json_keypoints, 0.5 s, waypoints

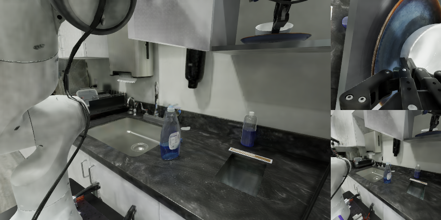R 598 -422 672, 71 12 -70, 69 12 72, 7. Camera -118 -450 558, 80 53 -27, 56 -83 1
{"arm": {"points": [512.9, -436.8, 756.0, 588.4, -424.0, 662.7, 606.7, -420.7, 681.7]}}

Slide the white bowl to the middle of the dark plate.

{"arm": {"points": [509.0, -440.6, 760.2, 580.0, -427.6, 662.1, 608.3, -422.4, 692.0]}}
